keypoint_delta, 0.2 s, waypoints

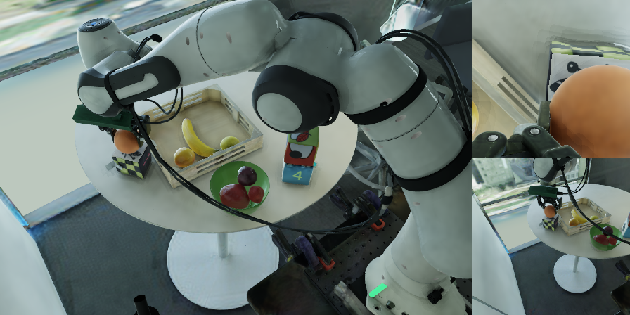R -290 762 701, -2 100 -3, -98 -1 20, 68. Camera 879, 0 76 64, 100 0 0

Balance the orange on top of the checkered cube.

R494509502465499512543501498
